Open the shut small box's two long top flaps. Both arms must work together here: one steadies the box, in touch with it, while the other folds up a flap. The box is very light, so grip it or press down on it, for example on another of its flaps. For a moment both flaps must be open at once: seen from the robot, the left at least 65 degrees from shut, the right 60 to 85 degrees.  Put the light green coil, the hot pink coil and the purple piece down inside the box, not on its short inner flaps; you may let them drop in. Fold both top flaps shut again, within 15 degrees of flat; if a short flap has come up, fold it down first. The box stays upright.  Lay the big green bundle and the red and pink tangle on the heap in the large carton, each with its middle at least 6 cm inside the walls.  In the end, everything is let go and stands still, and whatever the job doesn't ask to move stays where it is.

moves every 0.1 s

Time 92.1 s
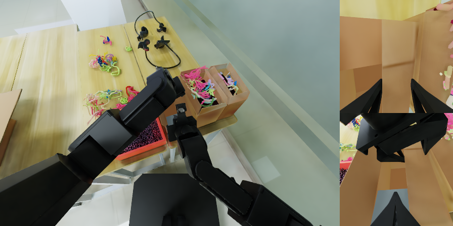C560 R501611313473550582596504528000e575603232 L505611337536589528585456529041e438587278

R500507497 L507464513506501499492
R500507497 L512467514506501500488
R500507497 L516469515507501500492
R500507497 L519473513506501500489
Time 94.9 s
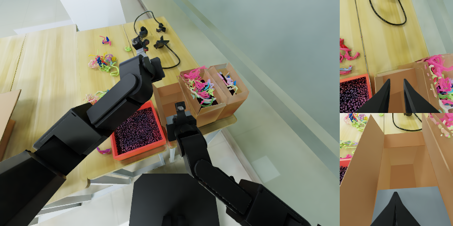C560 R502611312475555579596504528000e574603233 L481590349520574564593466511020e420580278

R501464500503499500500 L430514516488493506500
R506454499505499501500 L434524524489490509514
R510444499507499503500 L440530531491489510514
R516440498507500504514 L451547529490488511525
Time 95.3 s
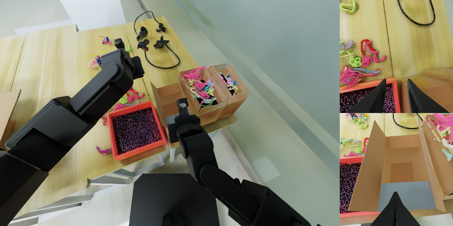C560 R504603308475559576596505528001e575603233 L460600357505583555595479524036e411574279

R523442497506500504514 L456556528490487512518
R531449496501499507540 L463555525491489511524
R539456497497500509540 L473551522492491509515
R537461501499501507540 L479540515493492507514
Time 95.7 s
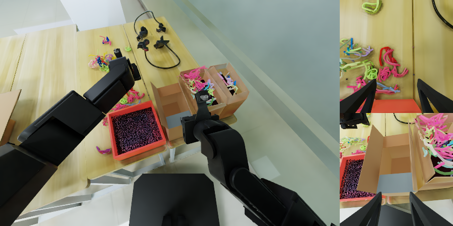C560 R514593303469566569595514529049e582601234 L446618368485587547593495537063e416574282

R527465503501501506540 L482530510494493505507
R513472505503500504540 L491515504497497503504
R508476508507500502529 L496507500
R504481507507500501514 L499502499
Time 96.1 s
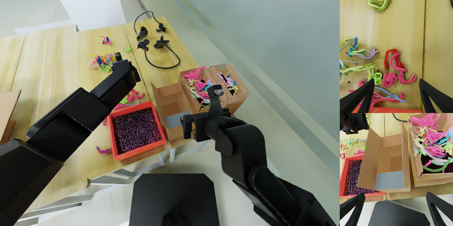C560 R517590302467567566594519528097e586600235 L443623370480588544591500541068e419574284

R505483506506500501500
R505482506506500501500 L500502499
R504482505506500501500
R503486505505500501500
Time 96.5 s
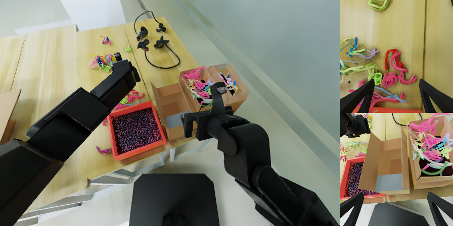C560 R518587303466564569594519529100e587599236 L443624369480588544591500541068e419574284

R502492503
R502497502
R501497501
hold
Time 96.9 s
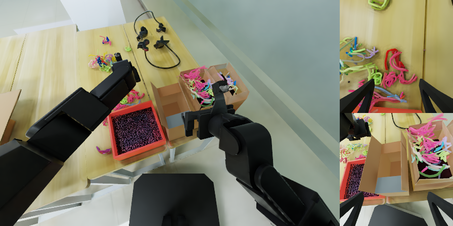C560 R519586303466563570594518529100e587599236 L443624369480588543591500541068e419574284

hold
hold
hold
L498511504
L495523508
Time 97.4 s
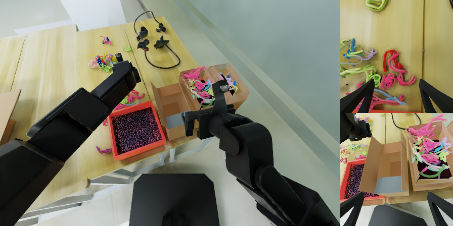C560 R519586303466563570594518529100e587599236 L444626371481587545592500539068e420574285

L490535510
L486540512498497499500
L485535508497496500500
L487526506498496500500
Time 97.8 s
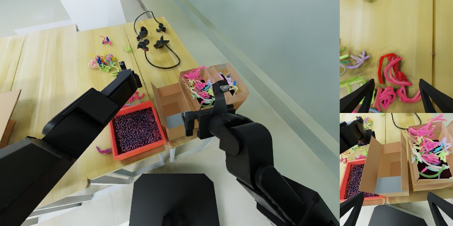C560 R519586303466563570594518529100e587599236 L441640375481588544592500539068e427576287

L491520507
L492520505
L493519504
L493519503
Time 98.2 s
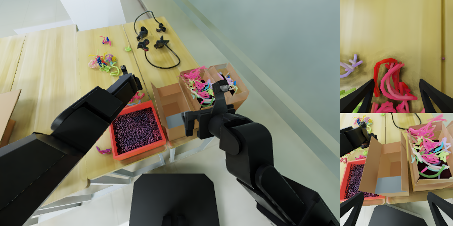C560 R519586303466563570594518529100e587599236 L440648377481588544592500539068e431575290

L494511502499498500495
L494504499499498500495
L496499500500498499490
L497498501500499499490
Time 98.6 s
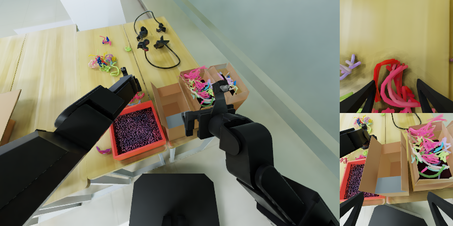C560 R519586303466563570594518529100e587599236 L439650377480588543592501540058e433574291

L498498501500499499490
L497498502501499500490
L497498501501499500490
L498499500500499500490
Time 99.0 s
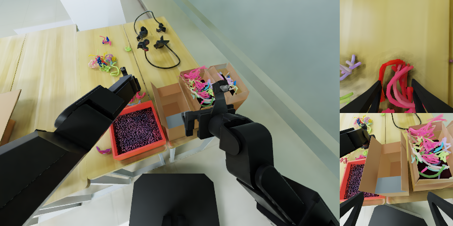C560 R519586303466563570594518529100e587599236 L439650377481588543591500541044e433574291

L499499501500500500490
L499499501500500500495
L498499500500500500495
L499499500500500500495
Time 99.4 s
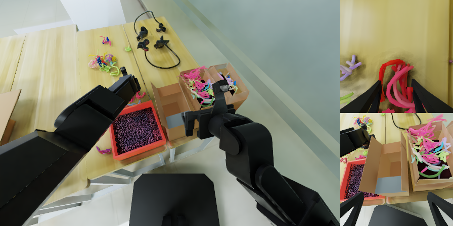C560 R519586303466563570594518529100e587599236 L439650377481588543591500541044e432574291

L501499500500500500505
L501487500
L501475501
L501461503503502501500
L502459498502502501500
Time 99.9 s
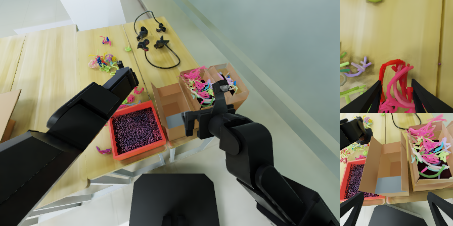C560 R519586303466563570594518529100e587599236 L438639378480589541590500544044e427573290

L505450491502503501500
L507444485502504501500
L492442485504503501500
L476446484504501502500
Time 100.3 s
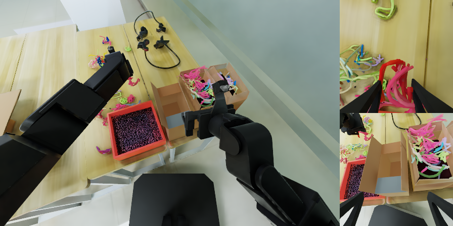C560 R519586303466563570594518529100e587599236 L435617373480589542589499545044e415569286

L454459484504499504500
L443468486505498505500
L439475484504496504500
L438479482503495503500
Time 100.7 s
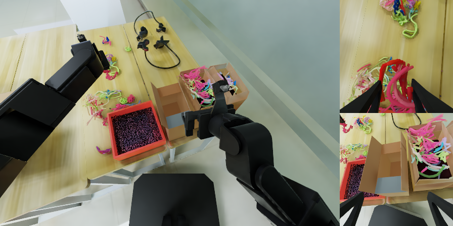C560 R519586303466563570594518529100e587599236 L412602369472584546587501550044e399563279

L438482481502495503500
L438481482502495503500
L437480482503495503500
L436480482503495503500
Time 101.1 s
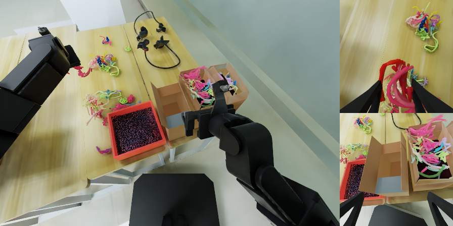C560 R519586303466563570594518529100e587599236 L387593364466581548583502556044e387557269

L436482481502494503500
L436482481502494503500e479488474
L435484477501494503500
L431488471500492503500
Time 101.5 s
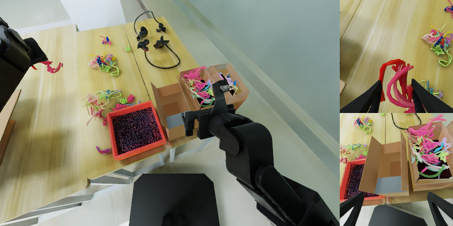C560 R519586303466563570594518529100e587599236 L363582358460577550579502561044e378550259

L432489465499491504500
L435488461499491503500
L440491456498492503500
L441493451498491504500
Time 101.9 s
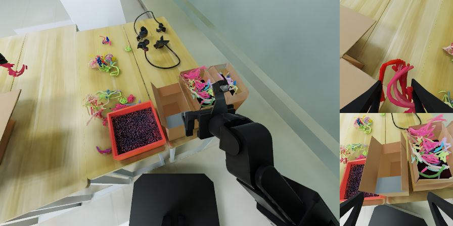C560 R519586303466563570594518529100e587599236 L340575344452574546572504569044e371543247

L446496446497491504500
L450496443496491504500
L456496440496492504500
L459494440496492504500
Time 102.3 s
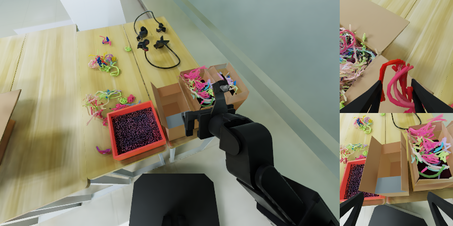C560 R519586303466563570594518529100e587599236 L320573322444573538562508578044e366534232

L462494440495493505500
L463493442496493504500e496477462
L464494440495493504500e500489462
L463494441497493504500
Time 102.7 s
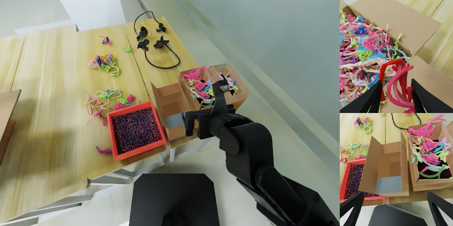C560 R519586303466563570594518529100e587599236 L305569300436571529554514583044e365526217

L462498439497492503500
L460503435497490501500
L458503433496489501500
L458500434496489502500
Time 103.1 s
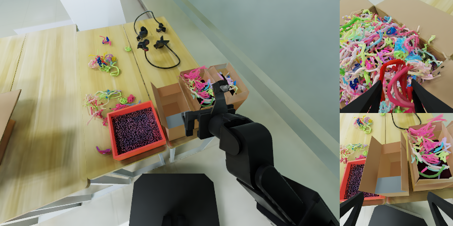C560 R519586303466563570594518529100e587599236 L290566278431569521544518588043e367529206

L459500434496490502500
L460502432496490502500
L464506437496490501500
L469509444496491500500
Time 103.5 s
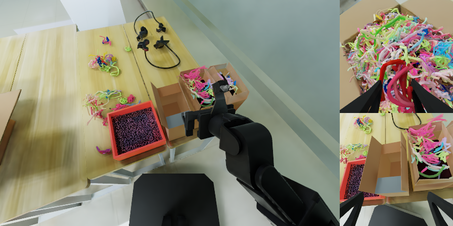C560 R519586303466563570594518529100e587599236 L276565257427568512535521591043e368530200

L479517461497494500500e501505499
L486524472497495499500e501507502
L495532486498497497500
L499534492498498496500
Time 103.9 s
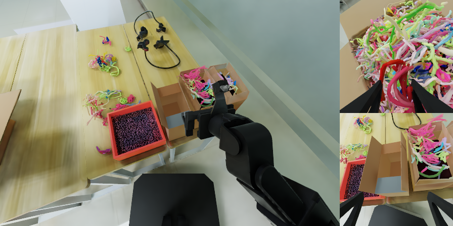C560 R519586303466563570594518529100e587599236 L271572249427568507530523592043e368532201

L502532495499499496500
L502530495498499496500
L502522495498500497532
L501512495498500499532
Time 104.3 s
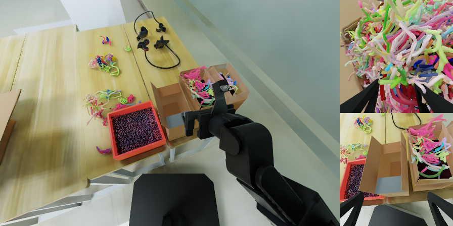C560 R519586303466563570594518529100e587599236 L271580249429570507531523592062e368533203

L501506496499499499521
L501506496
L501505497
L502505498
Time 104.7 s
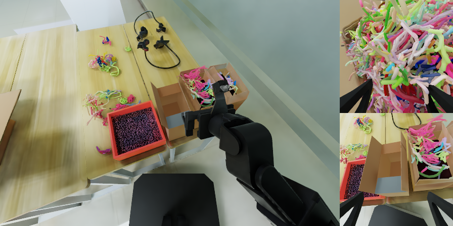C560 R519586303466563570594518529100e587599236 L271580248429570506531523592074e368533203

L501504498
L501504499
L501503499
hold
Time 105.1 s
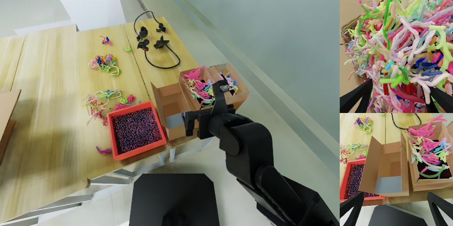C560 R519586303466563570594518529100e587599236 L271581248429571506531523592074e368534203

hold
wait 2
L504488500
L508477500
L510464501
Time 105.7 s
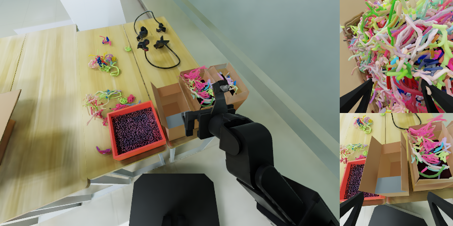C560 R519586303466563570594518529100e587599236 L273578247431572504529522593074e369533200

L512458504500503503500
L514457506500503503500
L515458506500502502500
L520467521500502503500
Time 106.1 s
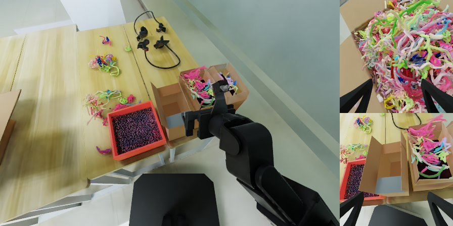C560 R519586303466563570594518529100e587599236 L278565248431572505529521593074e370531195

L525476534500502503500
L534487553498505502500
L536490563498505503500
L539490574500507503500
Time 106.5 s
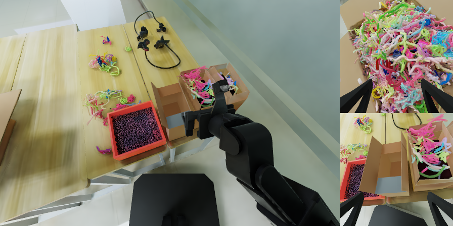C560 R519586303466563570594518529100e587599236 L290563263431572503527522594074e368529200

L540492573501508501500
L540499567500509500500e491488535
L538503565501511500500e493488536
L539509564503512499500
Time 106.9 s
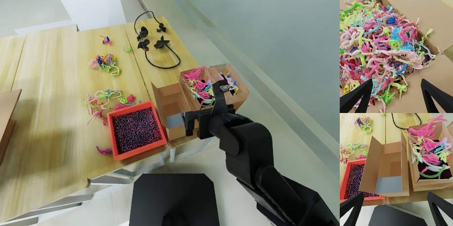C560 R519586303466563570594518529100e587599236 L304566288434574512536518592074e365524214

L537509560501513500500
L537509559502513499500
L536509557502513499500
L537513557503512497500
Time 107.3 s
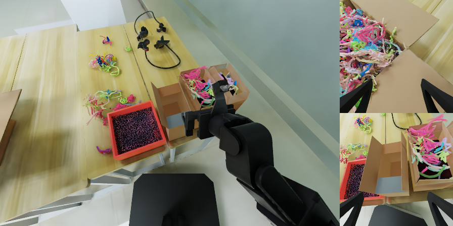C560 R519586303466563570594518529100e587599236 L317569311438574525551514585074e364524228

L538519557504512496500
L539526555503511495500
L533521551503509497500
L536518549503511496500
